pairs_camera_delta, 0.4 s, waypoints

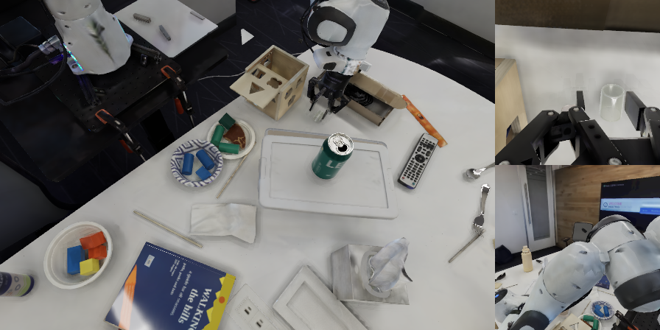R 233 -176 880, -19 58 79, 77 58 -25, 45. Camera 728, 1 -45 -89

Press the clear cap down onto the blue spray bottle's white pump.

position x=+4 y=+6 z=+4 rotation rx=+0.1 ry=+0.8 rz=-1.9 grip=-39
